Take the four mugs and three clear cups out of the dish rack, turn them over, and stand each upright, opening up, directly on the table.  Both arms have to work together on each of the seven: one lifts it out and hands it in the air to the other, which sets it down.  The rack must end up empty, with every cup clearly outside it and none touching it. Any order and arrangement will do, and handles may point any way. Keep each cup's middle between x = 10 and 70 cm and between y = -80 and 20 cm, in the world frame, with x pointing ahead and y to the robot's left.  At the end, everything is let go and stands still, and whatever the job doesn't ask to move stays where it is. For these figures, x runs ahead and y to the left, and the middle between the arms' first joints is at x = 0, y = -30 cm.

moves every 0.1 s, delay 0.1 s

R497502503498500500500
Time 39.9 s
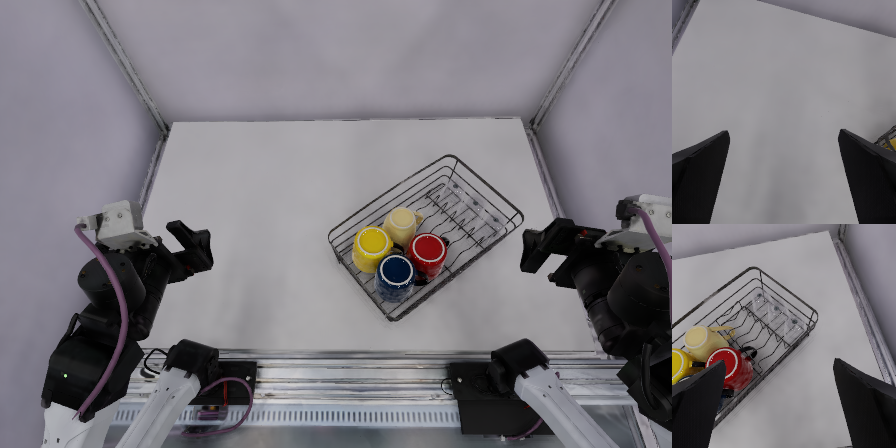C559 R579628323510527596599511487086 L427640330496525597597479510087

R494504505496500501500
R487509513490500501500
R483513519484502501500
R479516525480504502500
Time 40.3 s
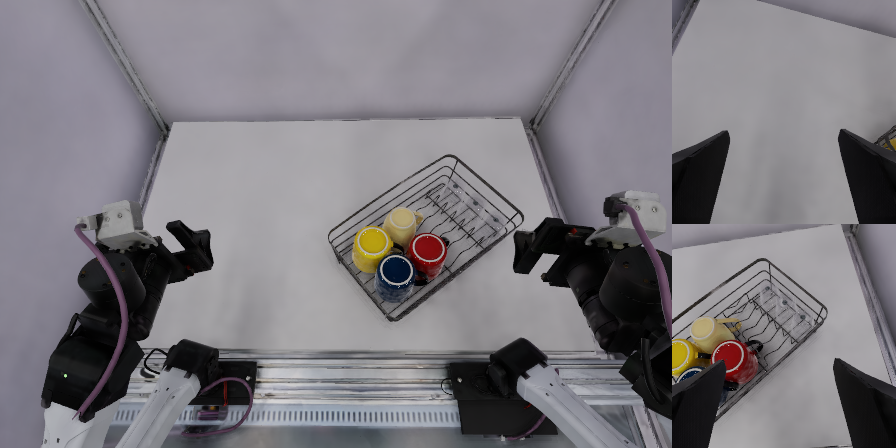C559 R575630325505532595599511492086 L427640330496525597597479510087

R475520527477504502500
R481515518483504503500
R479514517484503504500
R476514516483502505500
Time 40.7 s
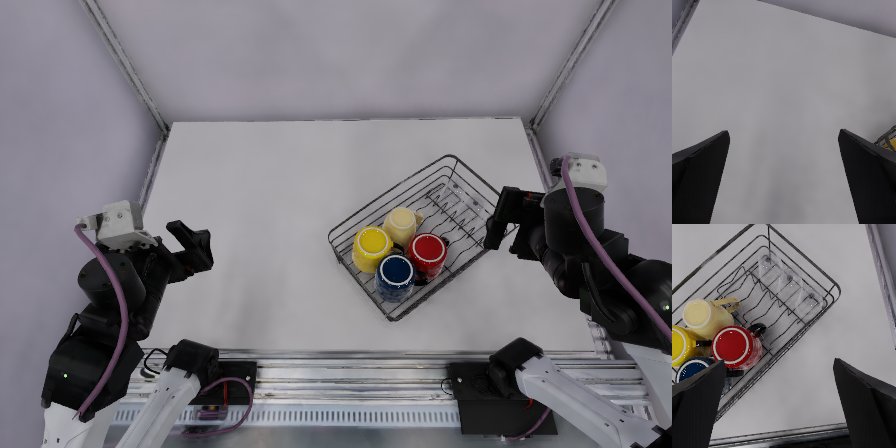C559 R568637334508553585599506486086 L427640330496525597597479510087

R479509513487501505500
R475514516483500505500
R474519517481500505500
R479511513485500505500
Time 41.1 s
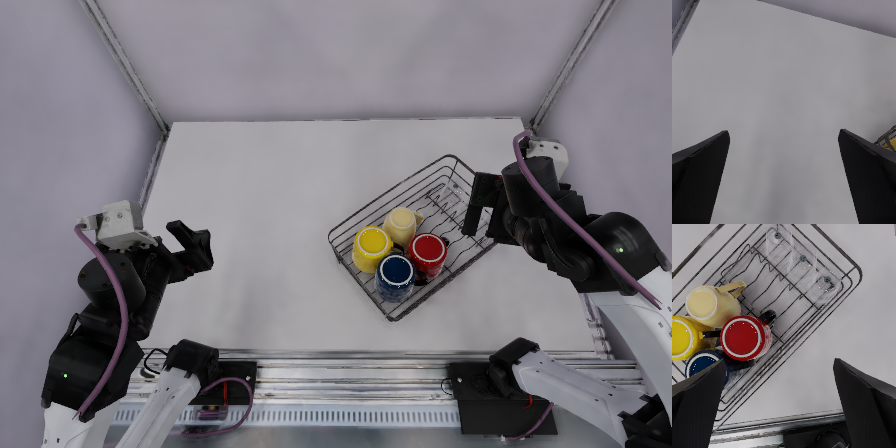C559 R561642339507566574599506485086 L427640330496525597597479510087

R476515515483501505500
R476518515481501504500
R481511511485502505500
R479513514484502505500
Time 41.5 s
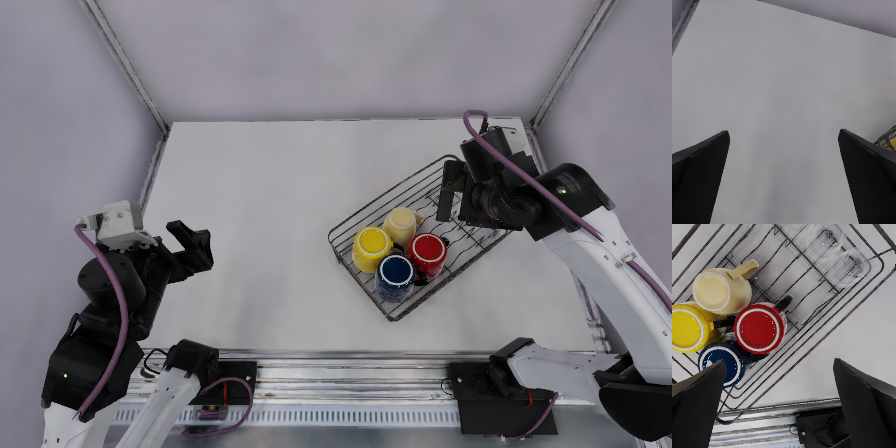C559 R553648346505580560599504486086 L427640330496525597597479510087

R479517514482502504500
R481513512484502504500
R479518514482501503500
R479520512480501503500
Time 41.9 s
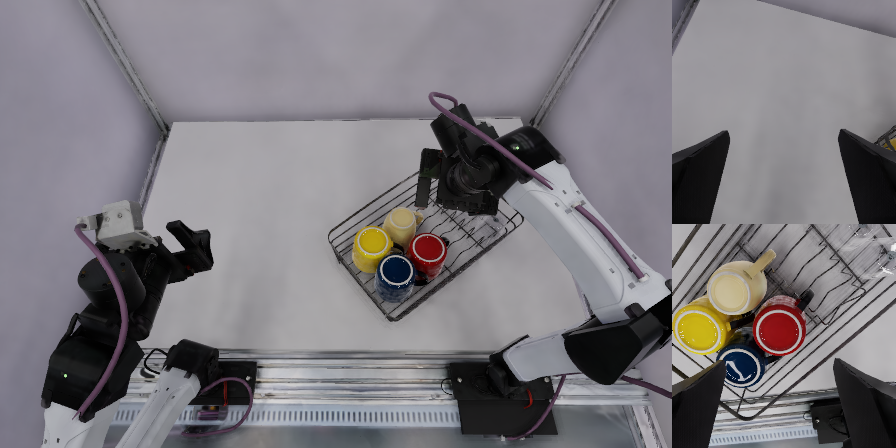C559 R545654352504589546599504485086 L427640330496525597597479510087

R482514511483502504500
R480518512481502503500
R480520510480502503500
R482514509482502503500
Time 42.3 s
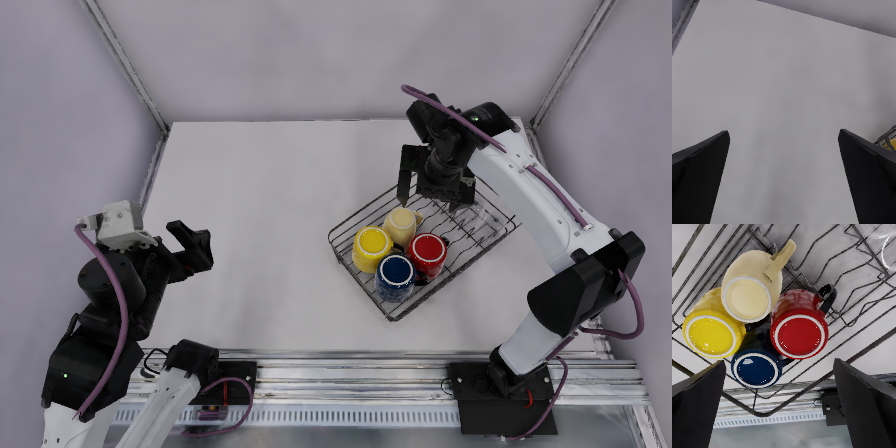C559 R538661358502595530599503484086 L427640330496525597597479510087

R485518506482502502500
R490517500483502501500
R493514499485502501500
R495511498487502501500
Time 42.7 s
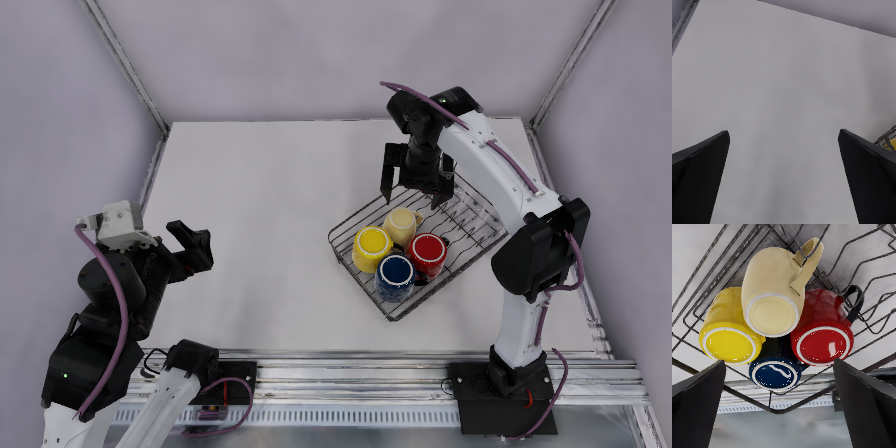C559 R532668363500599515599503484086 L427640330496525597597479510087

R498510496488502500500
R501508495490502500500
R502507494491502500500
R503506494492502499500
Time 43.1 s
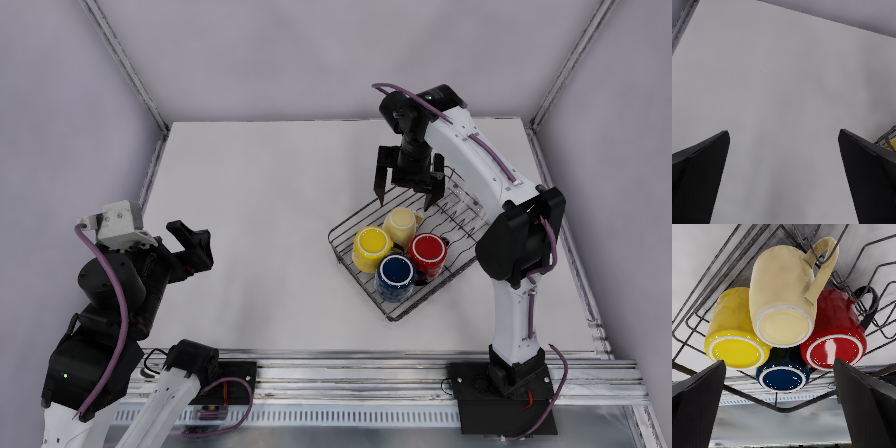C559 R529672365499600507599502484086 L427640330496525597597479510087

R502505496492502499500
R503503496494502499500
R504504495494502499500
R505504493494502499500
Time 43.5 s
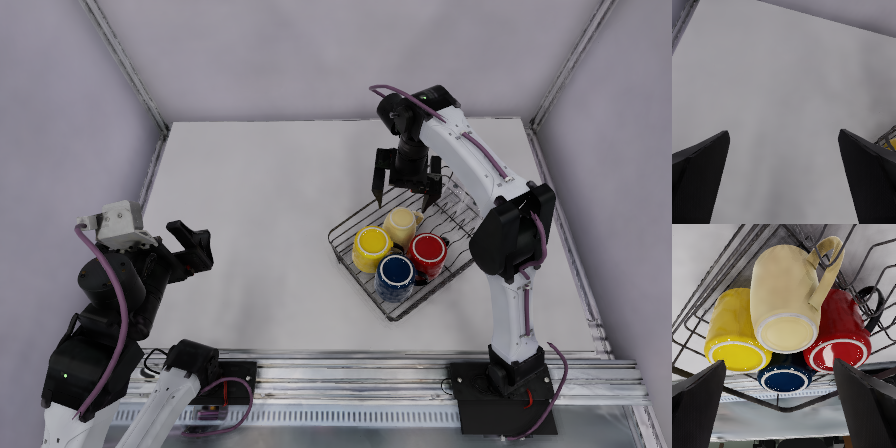C559 R529674365499600503599501484086 L427640330496525597597479510087

R505503493494502499500
R505503493494501499500
R506502493495501499500
R506501494496501499500
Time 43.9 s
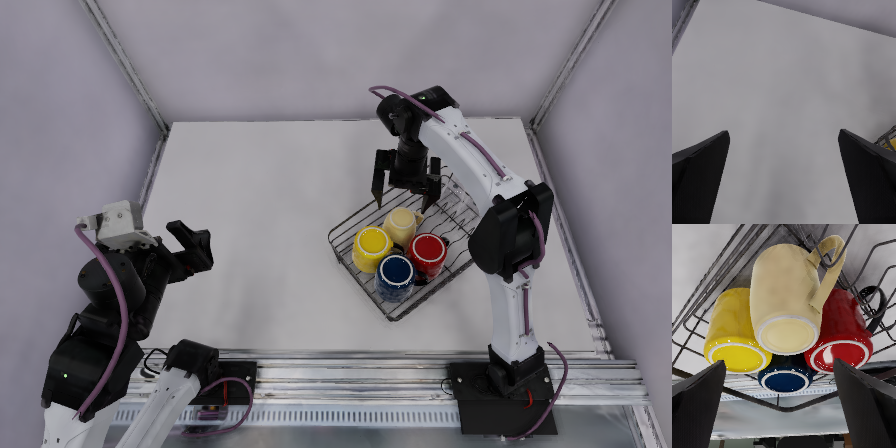C559 R528675365499600502599501483086 L427640330496525597597479510087

R506500494496502499500
R506500494496502499500
R505500494496501499500
R503500495497501499500
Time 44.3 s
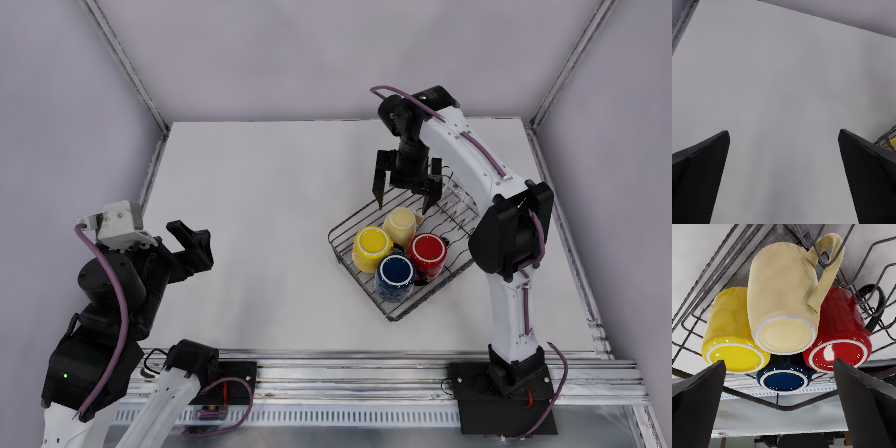C559 R529675365499600500598501483086 L427640330496525597597479510087

R501500496
hold
hold
hold
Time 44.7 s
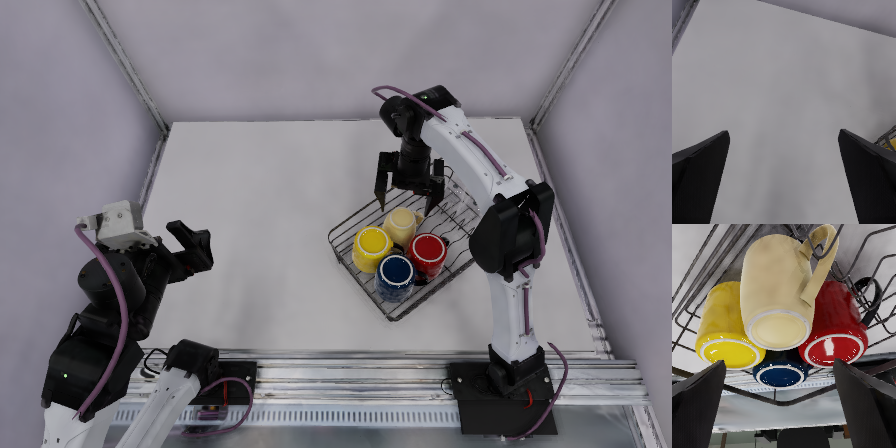C559 R530675363500600498598499482086 L427640330496525597597479510087

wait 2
R499503501
R499506501
R499514501
R499521501
R499524503
R498520506504500502500
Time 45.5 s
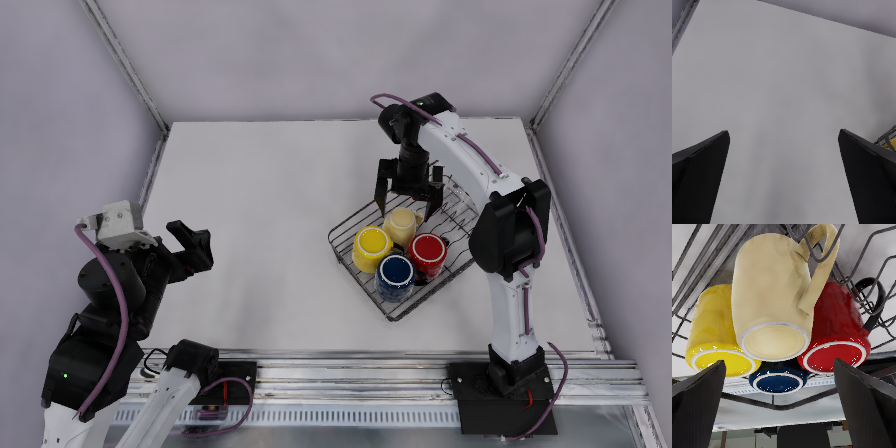C559 R531681362502600493598497482086 L427640330496525597597479510087

R496514508506500503500
R496509508507500503500
R497505507507500503500
R497502506506500503500
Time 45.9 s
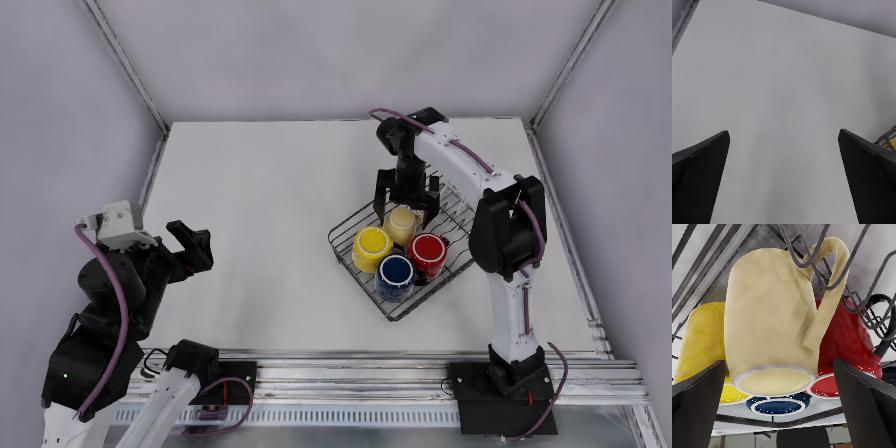C559 R531688362503600492598496482086 L427640330496525597597479510087

R497499506506500503500
R498497506506500503500
R498498505506500503500
R499498504505499502500
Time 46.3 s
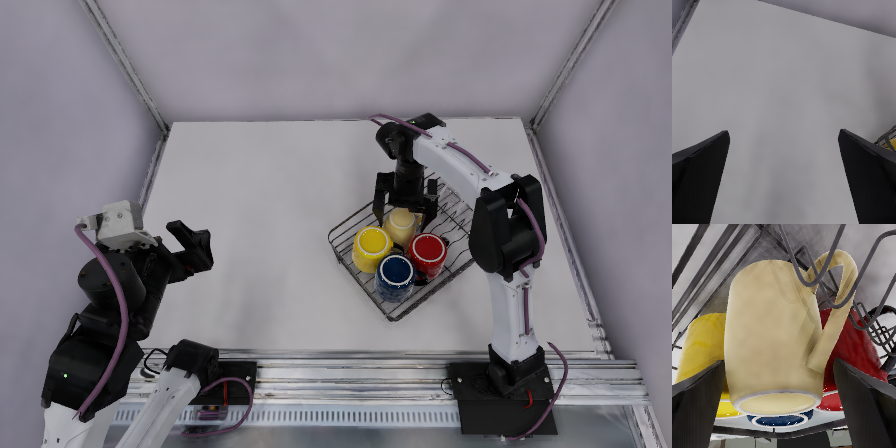C559 R531692362502600493598496482086 L427640330496525597597479510087

R498495504505499502500
R498492505506500503500
R499491504505500502500
R499491503505500502500
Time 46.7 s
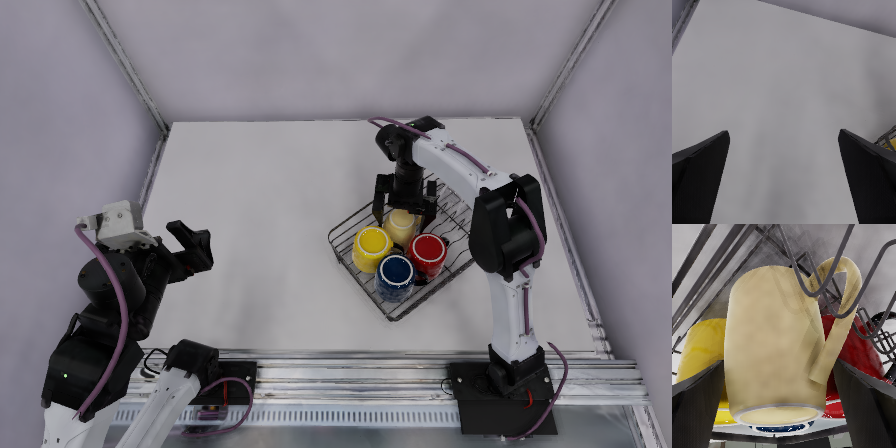C559 R530693362502600493598497482086 L427640330496525597597479510087

R499489503505499502500
R499489503505499502500
R499490503504500502500
R500492502503500501500
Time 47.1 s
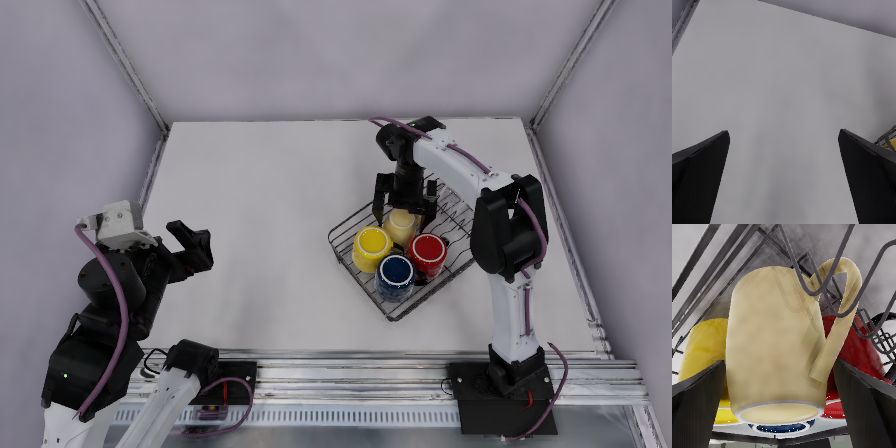C559 R530692363501600495598498482086 L427640330496525597597479510087

R500497501
hold
R501502500
R501502500
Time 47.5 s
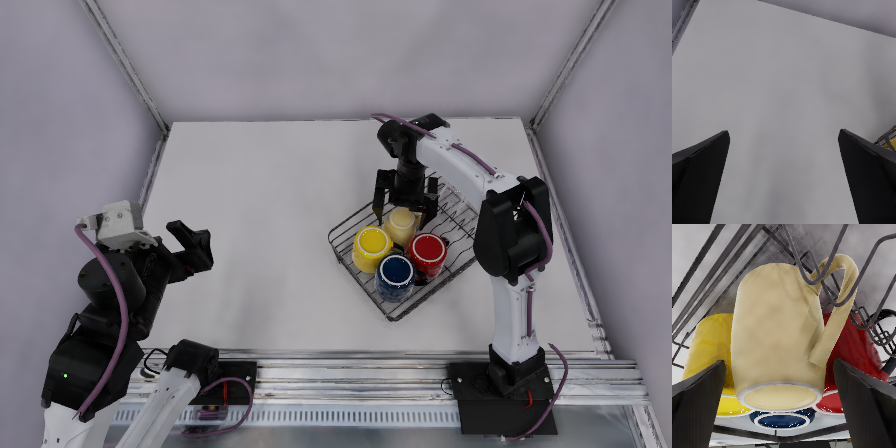C559 R530690363500600498598500482086 L427640330496525597597479510087

R501502500
R501502500
R501502500
R501502500
R501502500
R501502500
R500502500
R501502500
R501502500
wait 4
R500502500500500500460 L502500501500501498500
R500502500500500500460 L505501501499502496500
R500502500500500500460 L512501503498506492500
R500502500500500500460 L518502505497509487500
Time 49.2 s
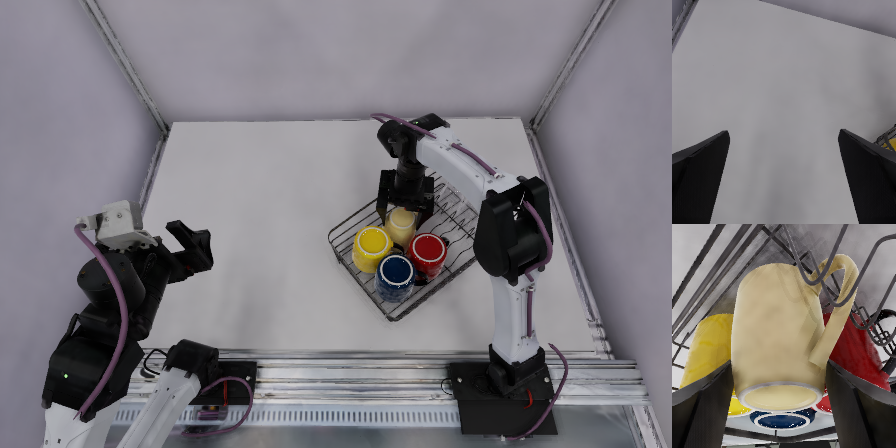C559 R530690363500600498598500482070 L427640330497525597597478509087

R500499500500500500460 L525502507495512482493
R500496500500500500460 L532501508495516478493
R500486500 L539499508495519476492
R500476500 L541496507496520475500
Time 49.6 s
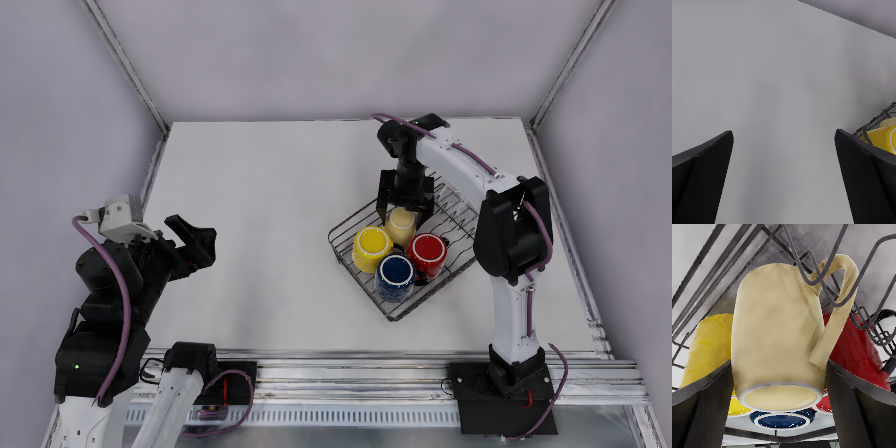C559 R530690363500600498598500482070 L430643332506532595593464506080

R501461500501499502490 L541495507497520475494
R501448499502499504490 L538494507497519476495
R501452499502499505490 L530495505499515481500
R501450496504499510490 L529496505498515481500
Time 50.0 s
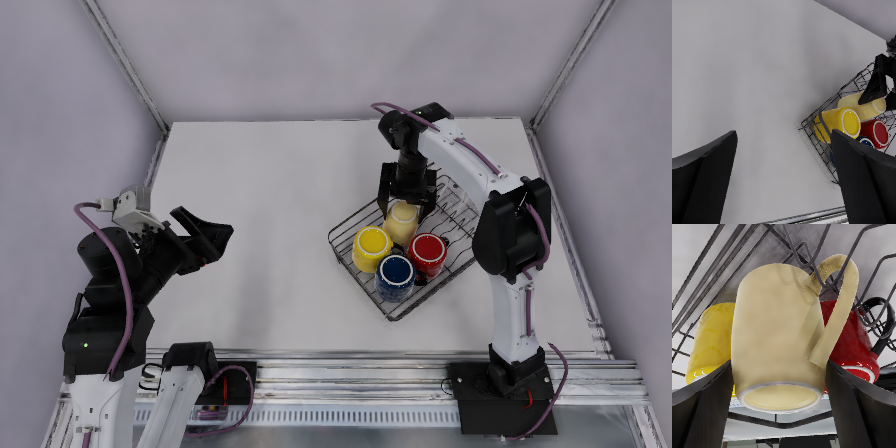C559 R531683364500600498598499481070 L440644334527535590584445496074

R500449493505498515490 L530497505498515480500
R498454494505498515490 L524496505498512483500
R495448491509499520490 L525498506497513482493
R490445489512500524490 L526498506497514481493
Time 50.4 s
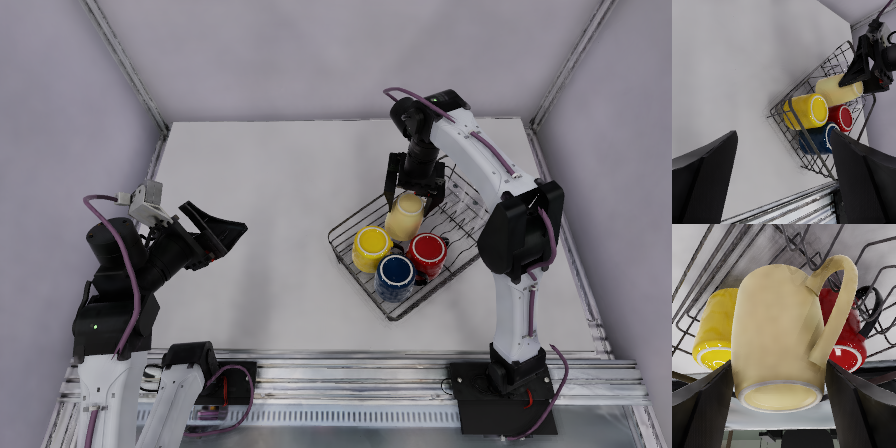C559 R532676364494600499598506480070 L446646336542534584573432491073

R484450486513501529490 L530500507496516479492
R480455488514502532490 L531502507495517477500
R476461491514502533490 L532501506495518477495
R472464496515502535490 L533500505495518477500
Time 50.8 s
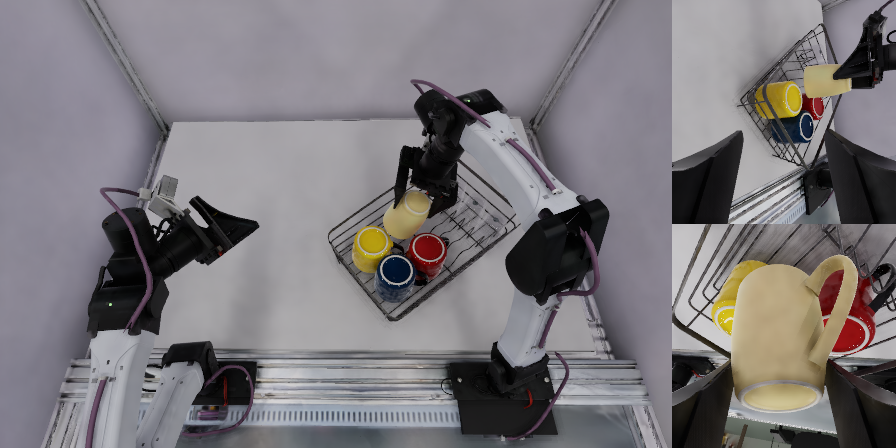C559 R532667359476597506594525478070 L453649339557532576558419490064

R470464498515501536490 L535499504496519477500
R469461499515501537490 L536498503496519477500
R468458500516499538490 L535499502496519477500
R468456500516498539490 L533498502496519477500
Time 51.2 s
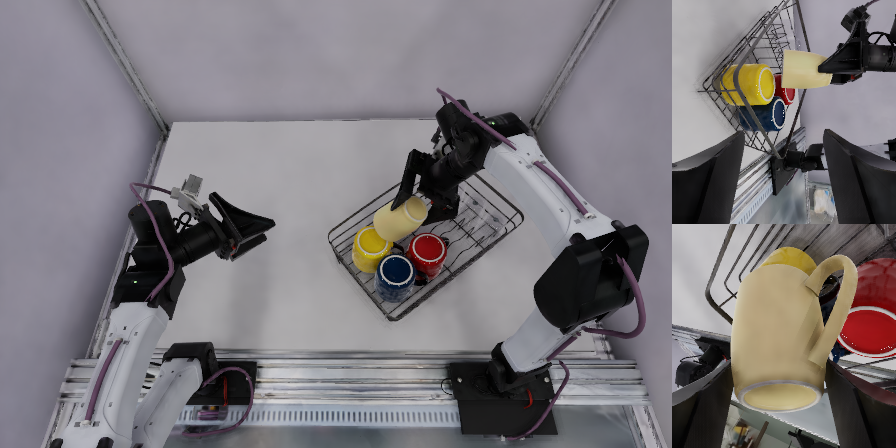C559 R529665355454588513584548476070 L462655342573526563538408493062

R468456499516496539490 L533498502496519477500
R468455498516494539490 L532498501497519478500
R468454497517492539490 L533495499498518479500
R469453496517491540490 L533491497501517481500
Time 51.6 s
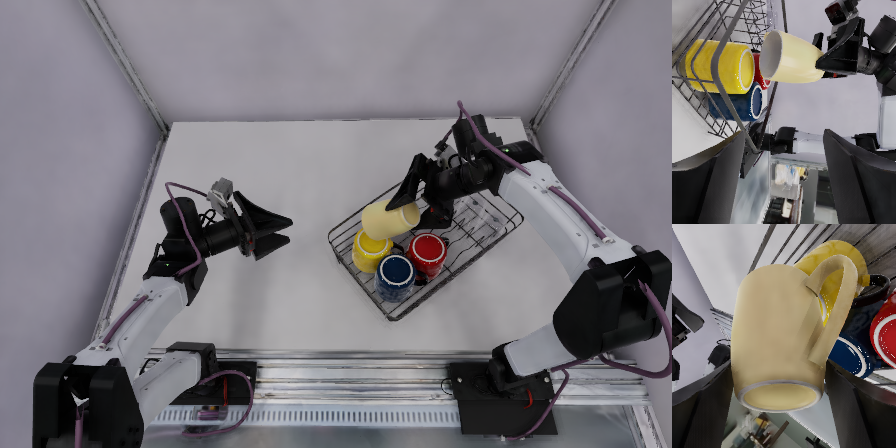C559 R524664353433572520569569478070 L471662345586518548518402504062

R470452494518489540490 L532486495503514484500
R472450493519487539490 L530483493505511487500
R473449492520484538490 L523482492506507490500
R474449490521482538490 L517484494505504493500
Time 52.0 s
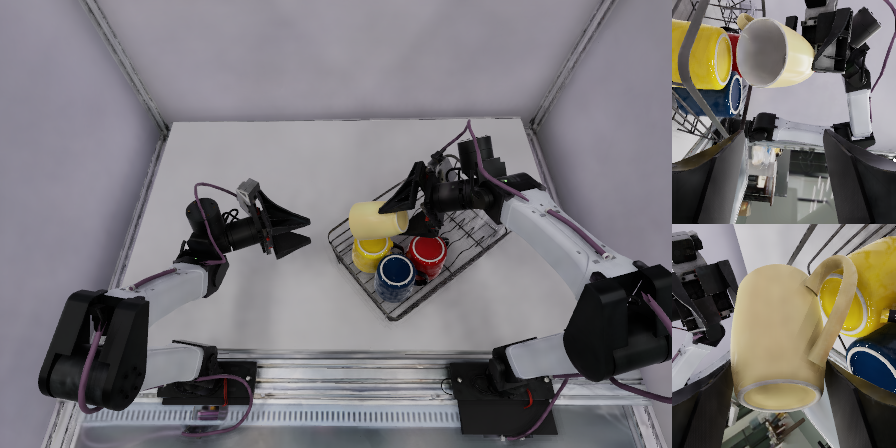C559 R519663351416550521548586484070 L481663345593507537505400507062

R476450488521480535490 L509489497504501496500
R479452485521480532490 L504492499503500497500
R482453485520480527490 L502495499
R485460484518481523490 L501496499
